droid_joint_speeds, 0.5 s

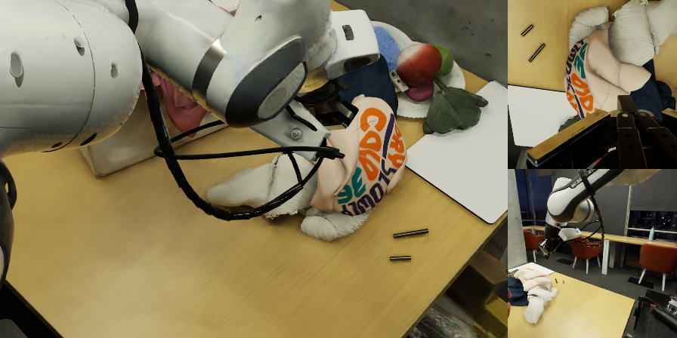R joints 16 33 -8 -92 10 146 -8, 773 124 240, 35 8 -93, -19 98 1, 0. Camera 234 -299 947, 45 46 -76, 71 -70 0

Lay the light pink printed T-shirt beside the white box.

[-0.15, 0.46, 0.13, 0.60, 0.01, -0.10, -0.19, 0.54]
